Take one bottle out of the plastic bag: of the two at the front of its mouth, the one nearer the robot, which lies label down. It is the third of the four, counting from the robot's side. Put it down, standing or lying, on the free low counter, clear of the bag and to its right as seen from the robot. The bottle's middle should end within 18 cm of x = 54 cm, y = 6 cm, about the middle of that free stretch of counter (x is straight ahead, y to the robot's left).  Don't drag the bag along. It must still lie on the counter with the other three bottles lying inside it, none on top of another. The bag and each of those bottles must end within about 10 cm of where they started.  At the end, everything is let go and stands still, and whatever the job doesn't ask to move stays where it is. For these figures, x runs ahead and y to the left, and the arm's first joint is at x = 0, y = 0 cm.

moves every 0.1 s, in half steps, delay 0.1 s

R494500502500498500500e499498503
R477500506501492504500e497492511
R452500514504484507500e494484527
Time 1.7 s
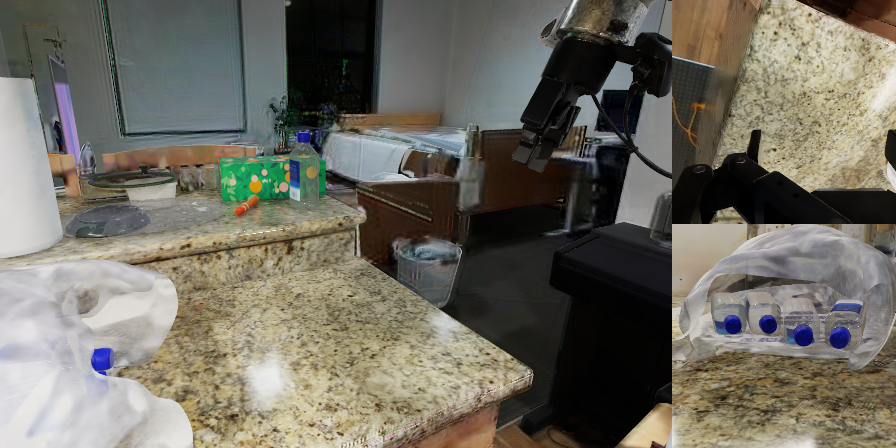C518 R567527390467594498438477425085e620463277

R417500521506472513500e489472544
R384504530509462516500e478462562
R358508535513454519500e468452580
R336514538515448520500e456446595
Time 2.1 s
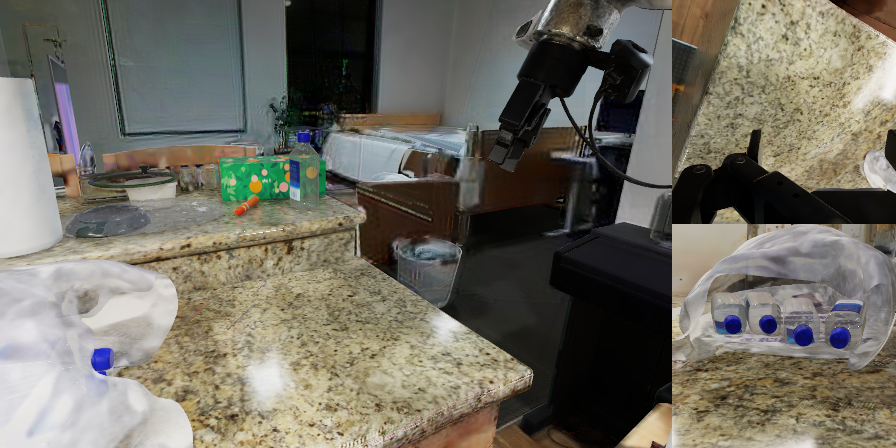C518 R553527392460592496453476415085e619460283

R318518537516444522500e442444606
R305524533518442523500e428444614
R294534528521442525500e413446618
R289544520523442524500e400452618
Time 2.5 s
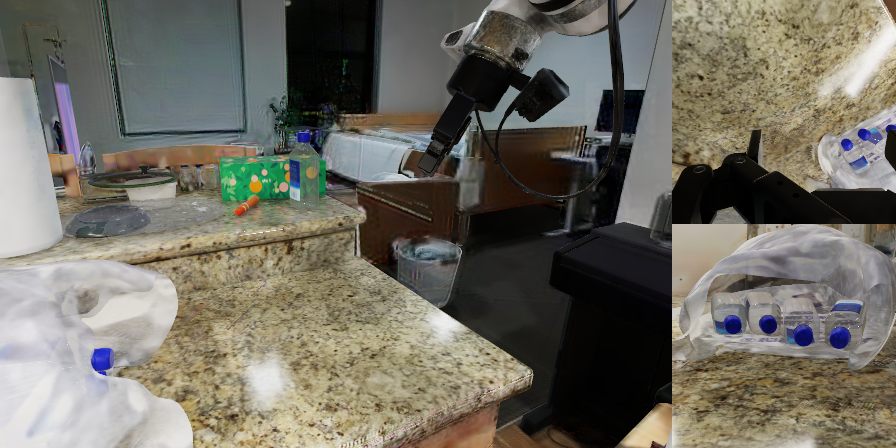C518 R524531394451586491482479404085e612454296

R287558507524442522500e386460614
R290570496526444521500e375468607
R297582485527448518500e366478597
R308592475528452516500e362488586
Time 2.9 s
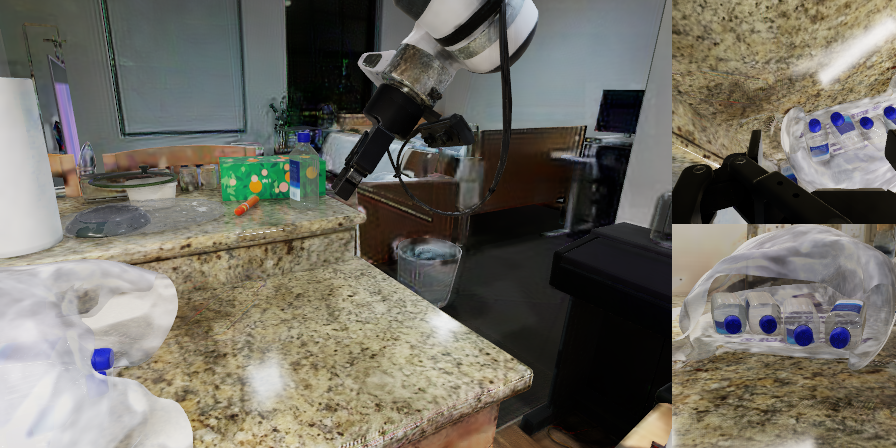C518 R493541390444582485512490401085e597449310

R324602466528454514500e360498572
R341606458529458511500e361508559
R360608454528462509500e366514547
R380608451528466508500e377520535
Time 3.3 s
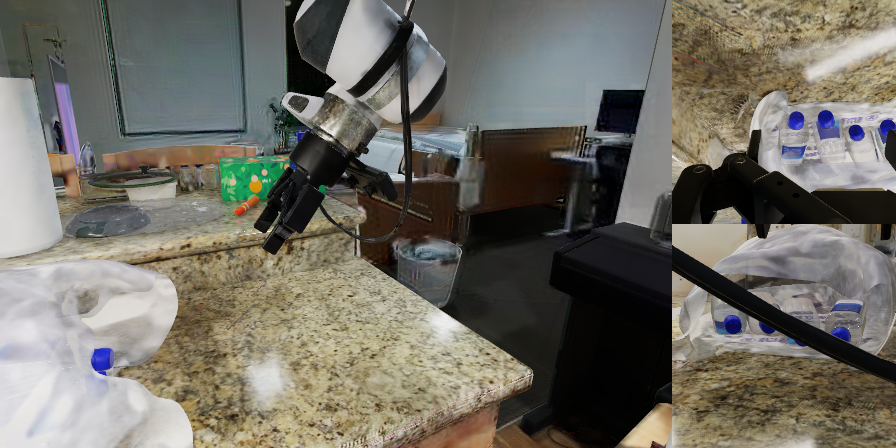C518 R469557381443581483534504406085e579448319

R400602453527470504500e389524527
R419592459524474503500e403524520
R437576468520480504500e418524513
R451556478518484503500e434520505
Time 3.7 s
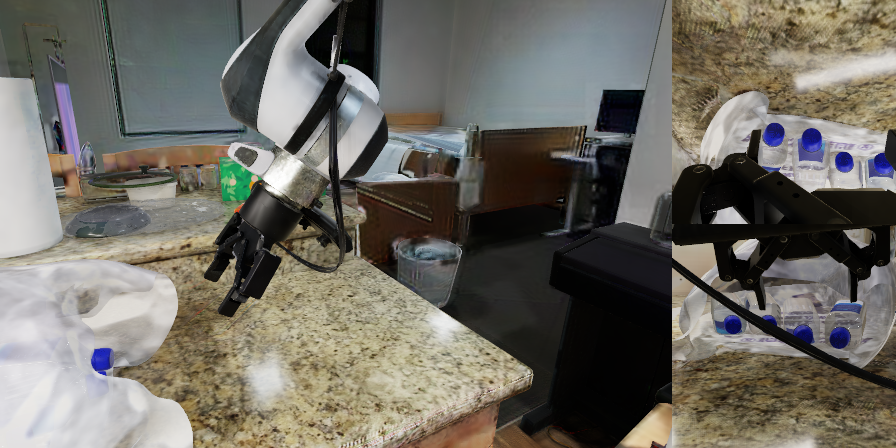C518 R457573371446582483547513413085e565451322

R466536492514490504500e454514503
R477514508509494503500e473508503
R486500515506498504500
R489492518506498504500
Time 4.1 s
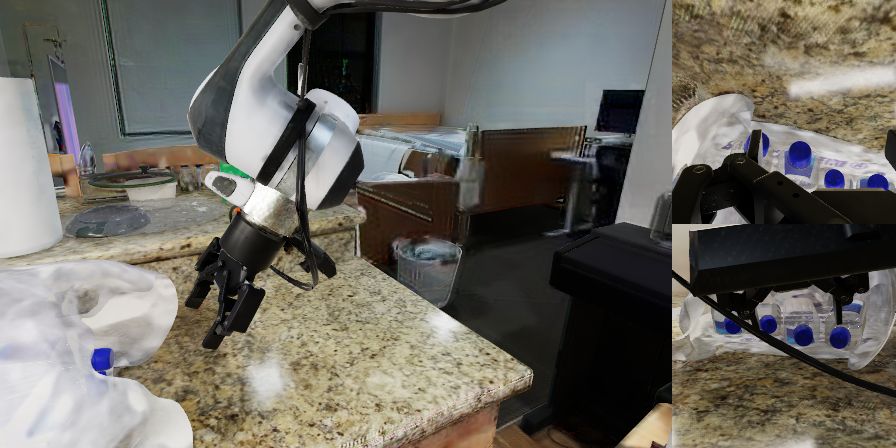C518 R454578368447583484551516415085e559453323

R491492516504500505500
R490492514504500505500
R491494511
R493496511
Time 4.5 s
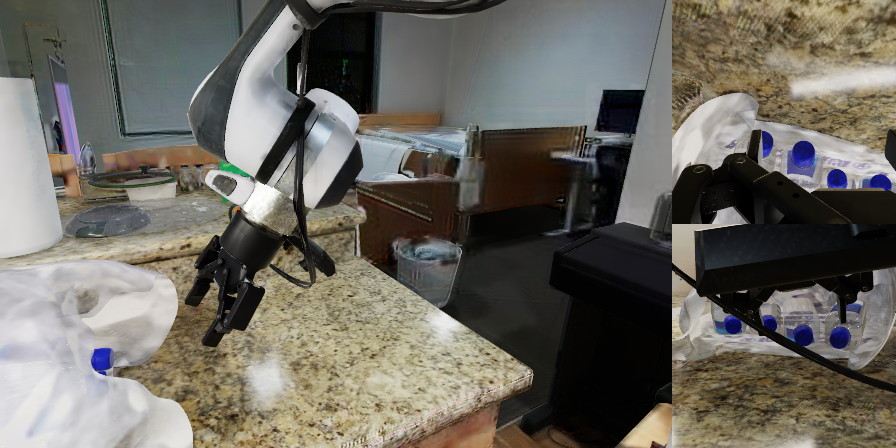C518 R453578369446583485551518416085e559453323

R494498506
R497500503
hold
hold
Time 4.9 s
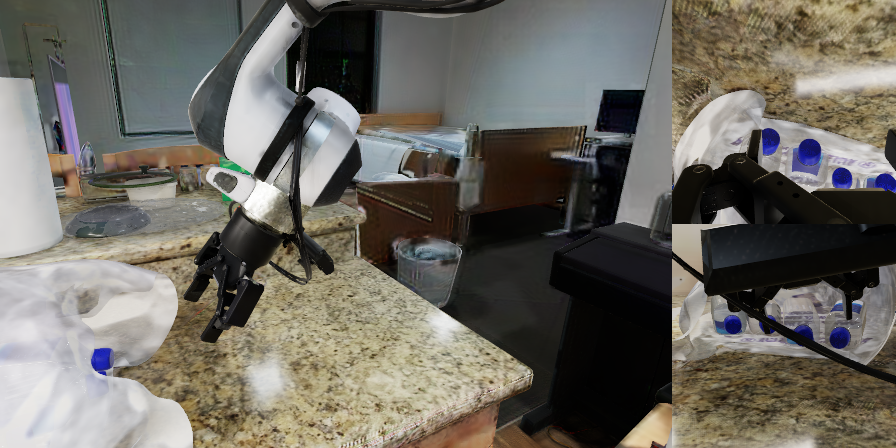C518 R453577370445582485550519416085e559453323

hold
hold
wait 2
R497502499500500500462
R492504496500498500462
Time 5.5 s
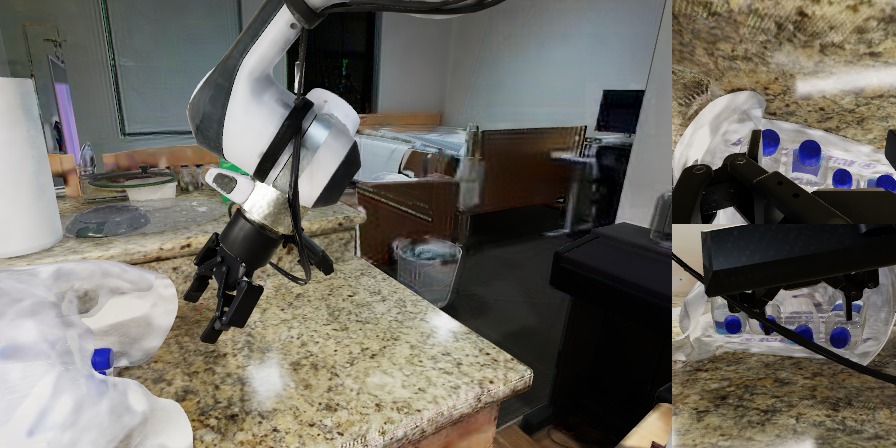C518 R453577370445582486550519416082e558453323

R472522486500498500465
R450540477500496500474
R433554470499496498483
R423562465501496497492
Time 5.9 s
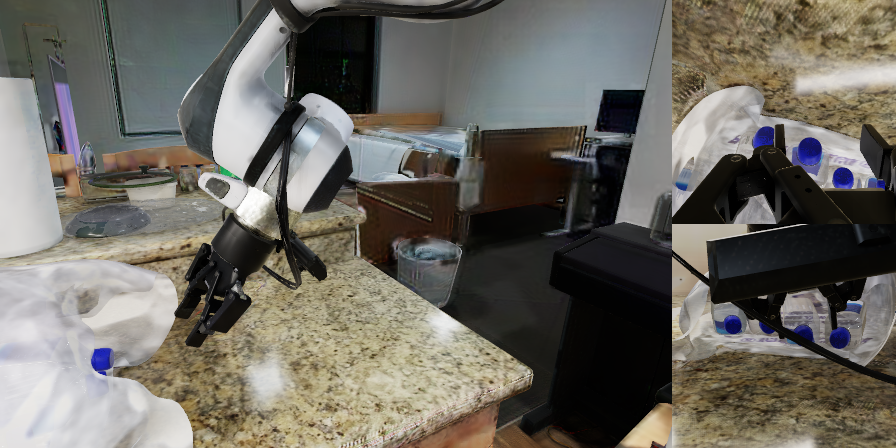C518 R448580367445582484551519416046e554455323

R418562462
R418558462
R423548465
R428540467
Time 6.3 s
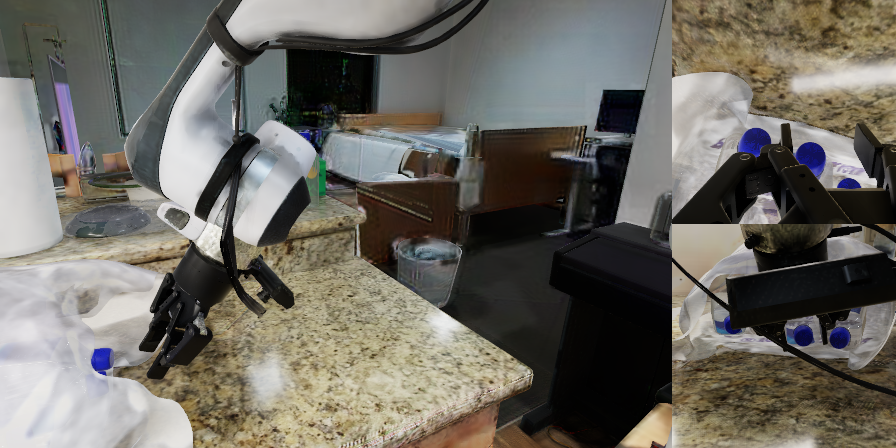C518 R437589361446583484553519417046e544460323

R436526471
R442518471
R452510476
R459506478
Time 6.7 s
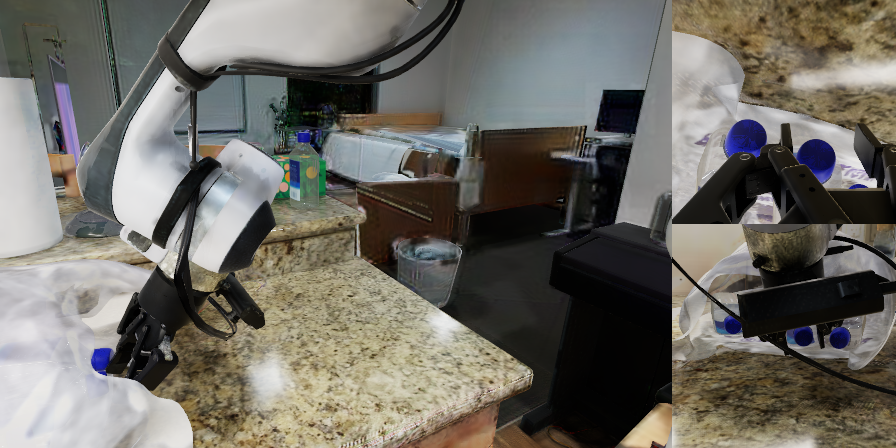C518 R429593356446583484554520419046e537465322

R467504484
R474502485
R484502491
R492500494
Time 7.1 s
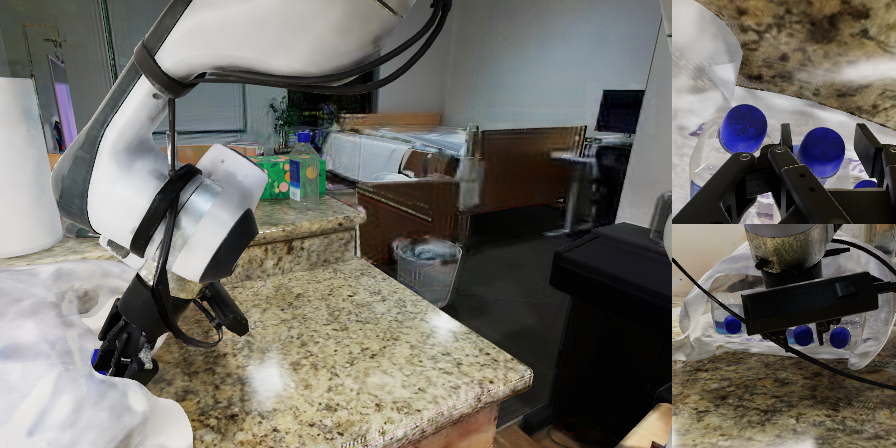C518 R425593354446582484554520418046e535466322

R495500497497504499460
R497498497496504499460
R497498497496504499460
R497498497496504499465
